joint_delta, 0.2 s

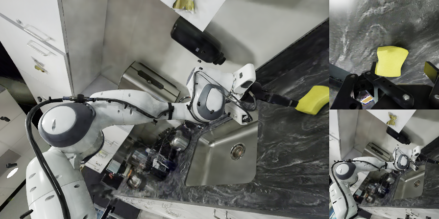R joints 15 36 -30 -120 18 165 24, 614 -208 80, 21 -25 -94, 77 64 0, 88. Camera 125 -447 484, 60 79 -13, 36 -41 -84

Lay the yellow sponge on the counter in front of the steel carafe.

R482507494513512479513499
